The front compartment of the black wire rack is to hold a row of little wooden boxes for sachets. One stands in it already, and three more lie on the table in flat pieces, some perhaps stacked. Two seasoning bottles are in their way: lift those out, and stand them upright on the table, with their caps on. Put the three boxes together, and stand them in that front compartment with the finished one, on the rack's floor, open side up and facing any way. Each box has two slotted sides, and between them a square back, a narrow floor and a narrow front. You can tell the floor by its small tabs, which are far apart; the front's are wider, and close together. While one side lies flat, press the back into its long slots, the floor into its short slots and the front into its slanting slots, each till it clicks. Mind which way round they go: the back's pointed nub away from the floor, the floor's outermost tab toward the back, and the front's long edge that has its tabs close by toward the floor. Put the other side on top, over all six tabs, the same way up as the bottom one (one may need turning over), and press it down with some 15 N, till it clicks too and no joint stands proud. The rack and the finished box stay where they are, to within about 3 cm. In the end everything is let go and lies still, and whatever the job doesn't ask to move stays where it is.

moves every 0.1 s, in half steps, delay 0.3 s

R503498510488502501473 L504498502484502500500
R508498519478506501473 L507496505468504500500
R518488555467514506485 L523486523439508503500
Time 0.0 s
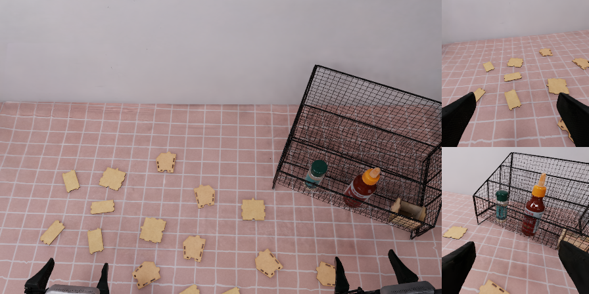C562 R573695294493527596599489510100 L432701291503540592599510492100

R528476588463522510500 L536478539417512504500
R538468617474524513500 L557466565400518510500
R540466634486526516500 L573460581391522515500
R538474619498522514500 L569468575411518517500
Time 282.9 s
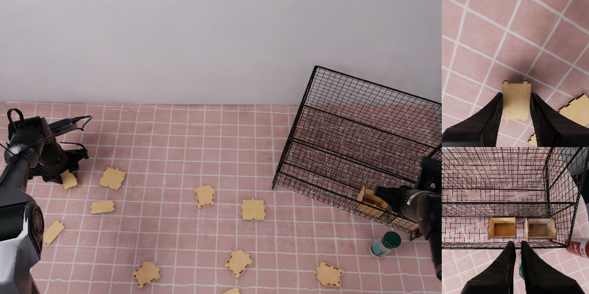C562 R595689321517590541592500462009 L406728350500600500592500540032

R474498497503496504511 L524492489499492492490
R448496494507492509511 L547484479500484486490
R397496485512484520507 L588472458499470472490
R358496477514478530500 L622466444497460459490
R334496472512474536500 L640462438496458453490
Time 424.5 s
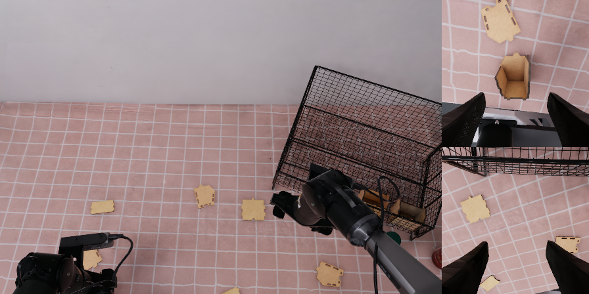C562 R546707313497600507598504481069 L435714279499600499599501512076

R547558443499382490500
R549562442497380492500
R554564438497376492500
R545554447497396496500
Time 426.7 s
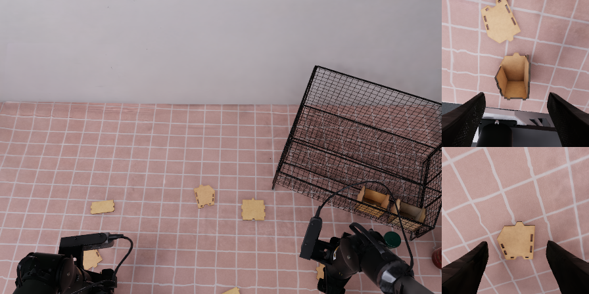C562 R563728292500600502538498592069 L435714279499600499599501512076

R500522498
R500514498
R500510496
R500508496
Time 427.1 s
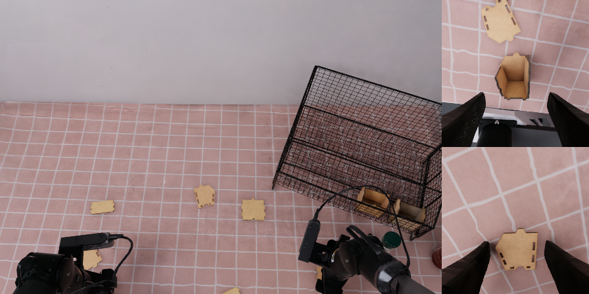C562 R563731292499600503537498593065 L435714279499600499599501512076

R500506496
R500506496
R500506496
R500506496
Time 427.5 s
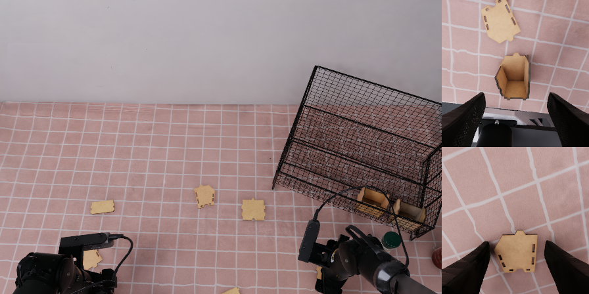C562 R563732292499600503537497593065 L435714279499600499599501512076

R500504498
hold
hold
R500502498498500498476
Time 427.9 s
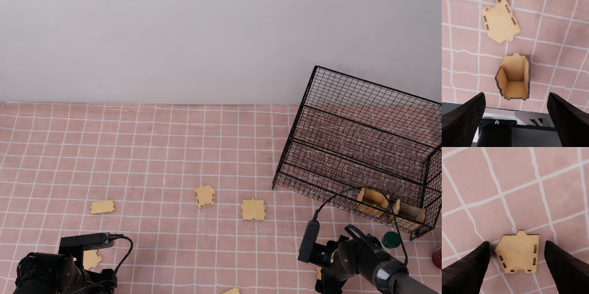C562 R563732292499600502537498593065 L435714279499600499599501512076

R500502498498500498476
R500502500500500500487
R500500502500500500491
R500500502500498500491
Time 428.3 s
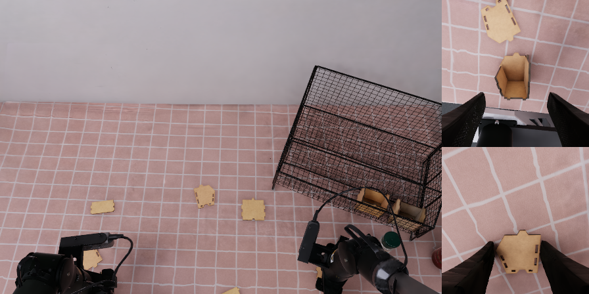C562 R563732291499600501538499593050 L435714279499600499599501512076

R500500502500500500491
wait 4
R500488500
R500474500
R500466500
R502462498
R502470498
R502480498
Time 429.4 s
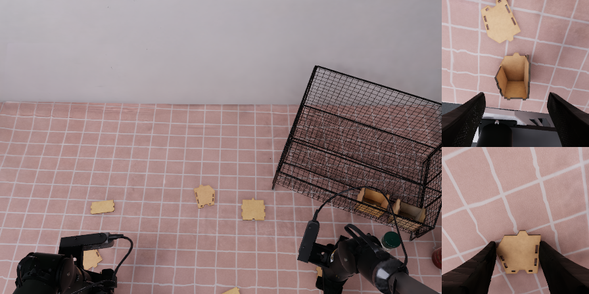C562 R563731292499600501538500593050 L435714279499600499599501512076

R502486500
R502488502
R502486502
R502486502
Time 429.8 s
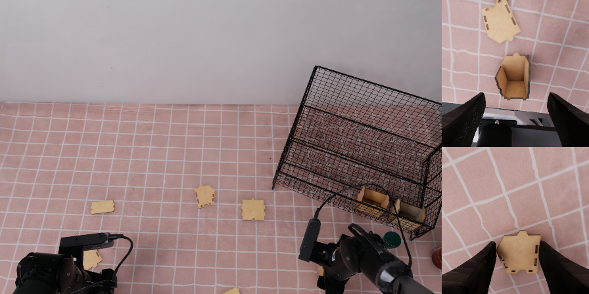C562 R563729291499600500537500593050 L435714279499600499599501512076

R502490502
R502494500
hold
hold
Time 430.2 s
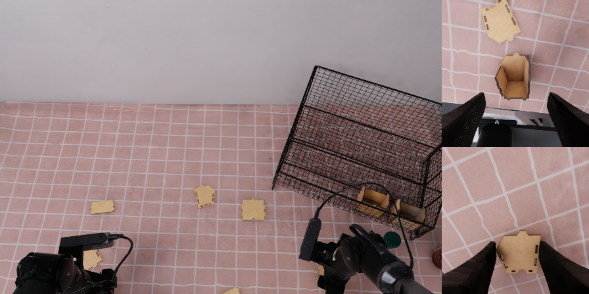C562 R563728291499600501537499593050 L435714279499600499599501512076

hold
hold
R475494505500506500490
R452486510502512500490
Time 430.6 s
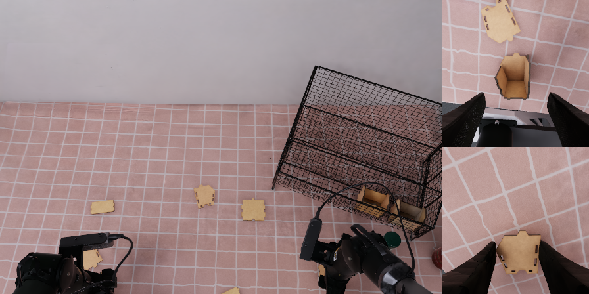C562 R563727291499600501538499593050 L435714279499600499599501512076

R407476517502526502490
R377474519498538504490
R357480519496554503490
R353486518492564503490
R351498516492572501490
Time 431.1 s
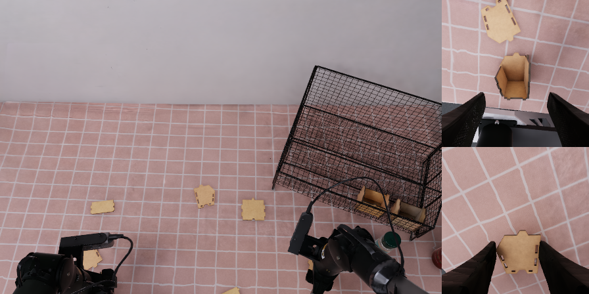C562 R551723295498600504547498588050 L435714279499600499599501512076

R351504518492576499490
R347516518492586499490
R343524519494592499490
R365538514494584499490
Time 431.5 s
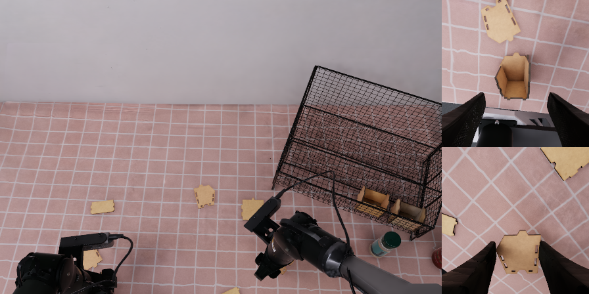C562 R526721299497600502576501565050 L435714279499600499599501512076

R390548509496570500490
R437554502496542498490
R470556498498520498490
R490544497500506498490
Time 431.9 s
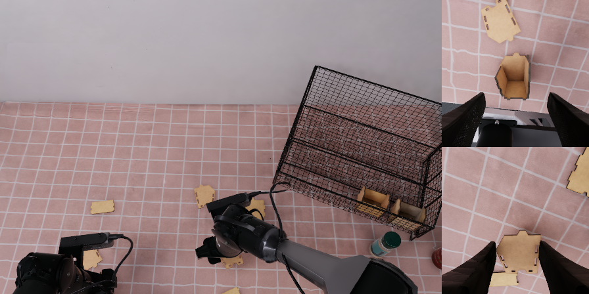C562 R504724303498600502596502528050 L435714279499600499599501512076

R492534497
R496524498
R498520496
R499516494
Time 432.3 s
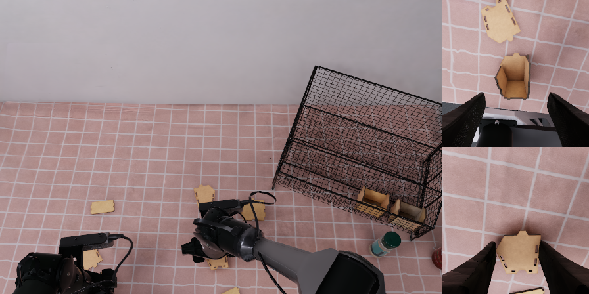C562 R499730304499600501599501514050 L435714279499600499599501512076

R501516494
R501514494
R499514494
R499512494
R498508496
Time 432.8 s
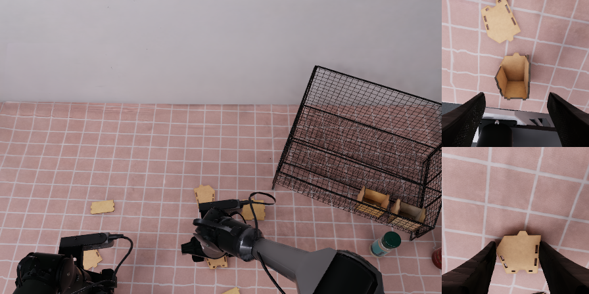C562 R499731304499600502599501514050 L435714279499600499599501512076

R500504498
R500504498
R500504498
R500504498
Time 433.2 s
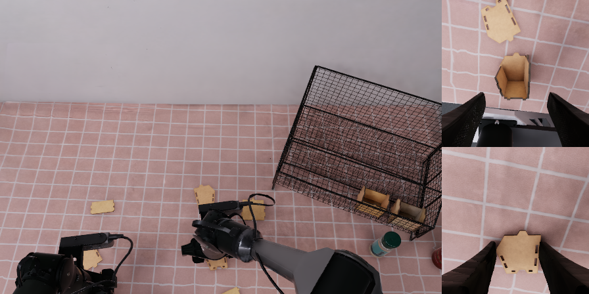C562 R499732303499600502599500515050 L435714279499600499599501512076

R500504498
R500504498
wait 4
R500500498
hold
R500498500500500500516
R500498500500500500516
R502496500500500498511
R508496499
R510482499 L523490509506508499494
R510468499496502498500 L544482517510516497494
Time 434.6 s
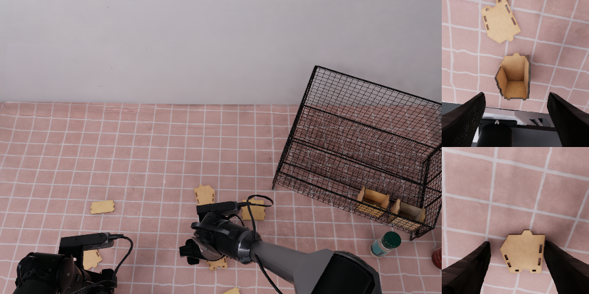C562 R498732303498600503599502516064 L435714279499600499599501512076

R523452509496506500500 L583474532513522494500
R532434520498510502500 L608470541513522494500
R558416549503524506500 L629478550507516493500
R586410573507532509500 L641490553502508496500
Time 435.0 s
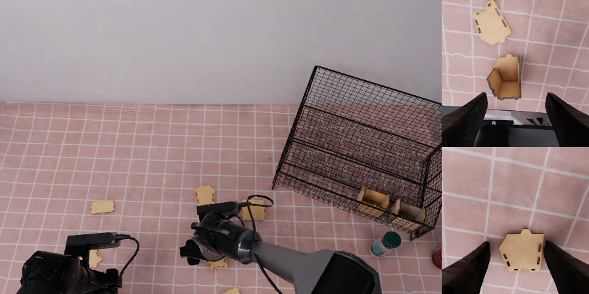C562 R499731302500600501599500515064 L440712281501600503600499503071

R606410585511540511500 L640506555498498498500
R616412589513542512500 L635518551498492500500
R616412587515542512500 L633534550498484500500
R614412586517542512500 L635546551498480500500
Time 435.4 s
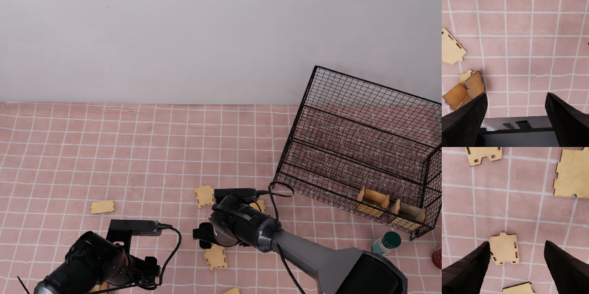C562 R509720312495600505600505500064 L462710289502600503600498495071

R611414582519540512500 L629556550498478500500
R609418578519538510500 L623562547500476500500
R591426565517532510500 L598558538500480502500
R574434555515526508500 L579552530500482500500
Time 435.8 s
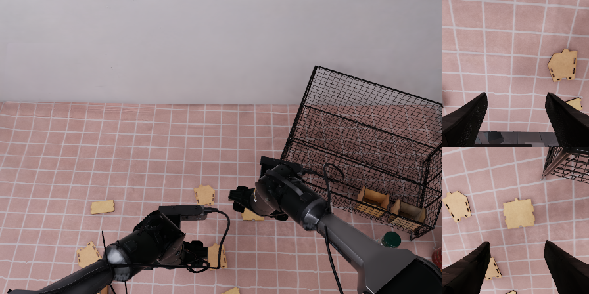C562 R527709327491598515596512477064 L484718297501600500600499504071

R544448536511516505500 L546532518502490500500
R522460519508508503500 L523514509
R509468507 L509502505
R505470505 L505498505
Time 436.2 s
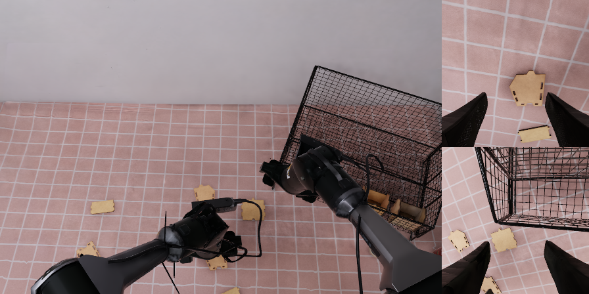C562 R539703335491597523592517464064 L496726301499600499599501513071

R505472505 L505498505
R505472505 L505498505
R506476503 L506498503
R506486501
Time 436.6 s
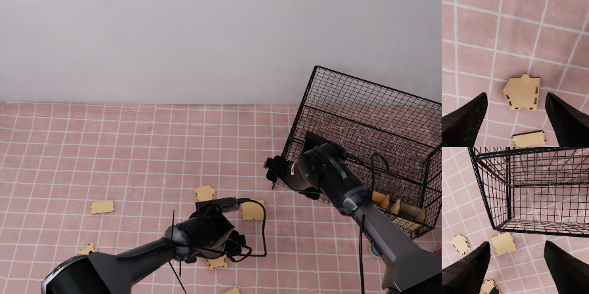C562 R540702336491597524591518463064 L498727302499600499599501515071

R504494500
hold
hold
hold
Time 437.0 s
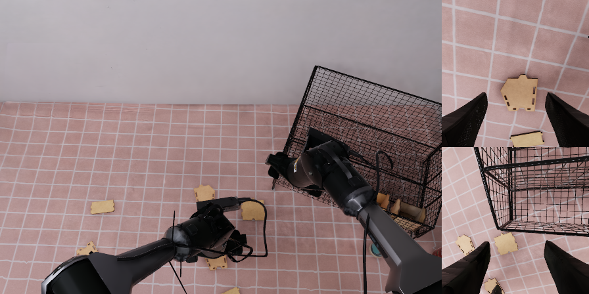C562 R541699337490596526591519462064 L498727302499600500599501515071

hold
L502508500
L502516498
L504524498498500500493
L502532496498500500493
L500528496
L499522494
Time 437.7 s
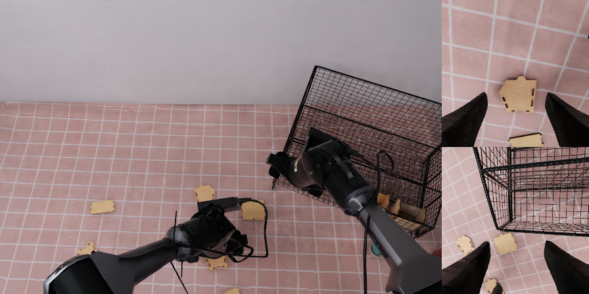C562 R541698337490596526591519462064 L499728302500600501599500515070

L497514494
L495510491
L493508491
L493506491
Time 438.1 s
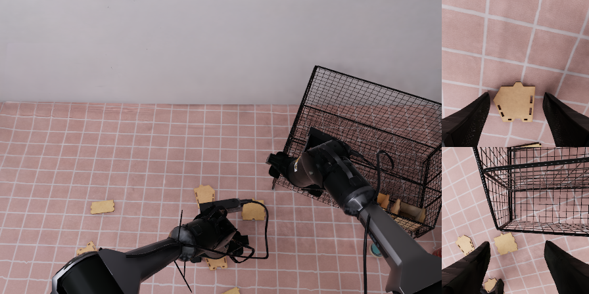C562 R541698337490596526591519462064 L500732303500600501599500515065

L495506491
L495504491
L495504493
L497502496
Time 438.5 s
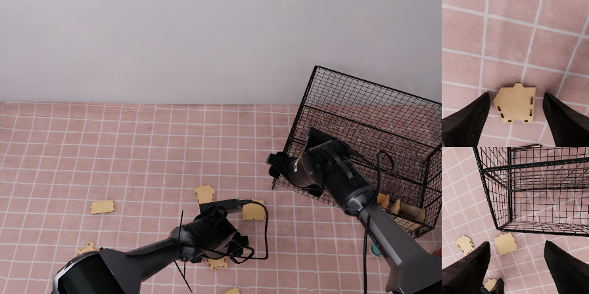C562 R541698337490596526591519462064 L500732303500600501599500515065

L498502496
L498502496
L498502496
L498502496
L498502498
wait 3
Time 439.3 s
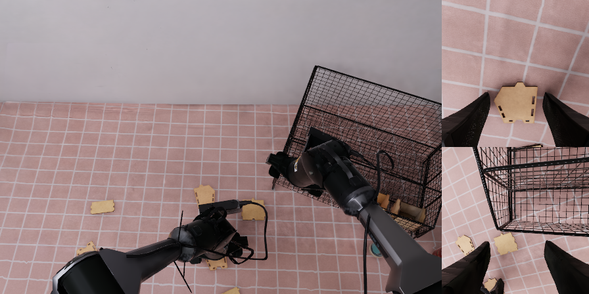C562 R541698337490596526591519462064 L499733303500600501599500515065

L498502498500500500477
L498502498500500500477
L498502500500500500488
L498502500500500500491
L498502500500500500491
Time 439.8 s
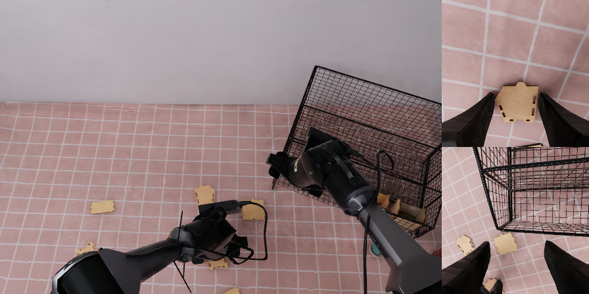C562 R541698337490596526591519462064 L499733302500600500599500515052

L498500500500500500491
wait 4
L498488500
L496476502
L496468502500500502490
L498460504
L503462508
L508466513
L512472516507502495490
